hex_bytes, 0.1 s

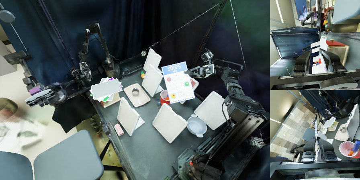R 282 426 482, -100 0 4, 3 80 59, 1. L -344 599 614, 39 0 -92, 0 100 0, 29. Camera 772, 0 77 64, 100 0 0

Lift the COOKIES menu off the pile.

85C7BF62A76A9516E6FFF8008008008008008008BC
